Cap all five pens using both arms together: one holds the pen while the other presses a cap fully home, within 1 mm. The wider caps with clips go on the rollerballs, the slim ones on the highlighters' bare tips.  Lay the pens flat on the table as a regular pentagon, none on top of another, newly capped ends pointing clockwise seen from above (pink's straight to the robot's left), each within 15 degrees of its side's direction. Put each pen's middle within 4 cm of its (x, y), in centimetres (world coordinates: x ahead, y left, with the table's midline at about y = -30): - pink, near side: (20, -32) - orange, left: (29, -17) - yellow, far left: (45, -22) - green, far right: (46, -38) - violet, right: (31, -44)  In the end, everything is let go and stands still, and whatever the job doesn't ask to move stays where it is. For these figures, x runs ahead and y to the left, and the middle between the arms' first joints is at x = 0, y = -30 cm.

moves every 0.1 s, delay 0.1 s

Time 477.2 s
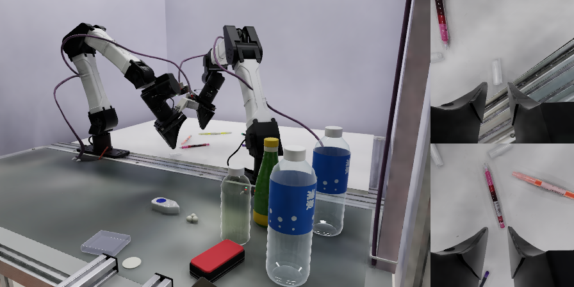C515 R484568545451586484477505597030 L464575513551582526544502410032

R481523492501483506500
R491519495501490504500
R495517495500494503500
R497512493499495502500
R496507494498496502500
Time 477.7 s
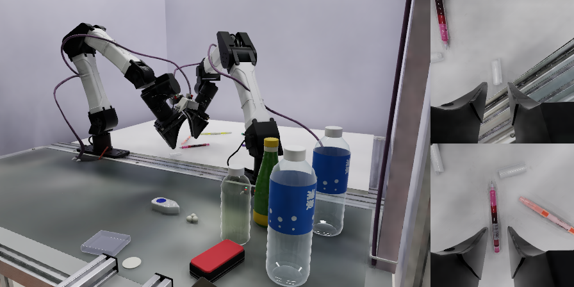C515 R478576543450584478462501592030 L464575513551582526544502410032

R496504494498497501500
R497504494498497501500
R497503494498497501500
R497503493497497501500
R498503493497497501500
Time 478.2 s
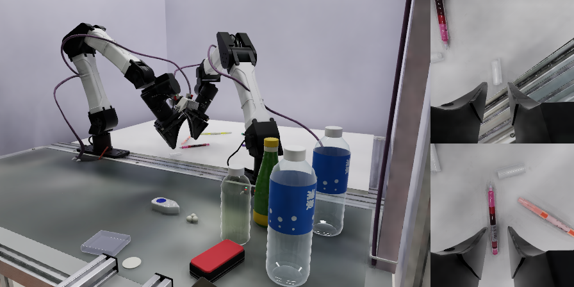C515 R478577543450584478461500592030 L465575513551582526544502410032

R499502493497498500500
R499500494
R499498496
R500498498
R501498500
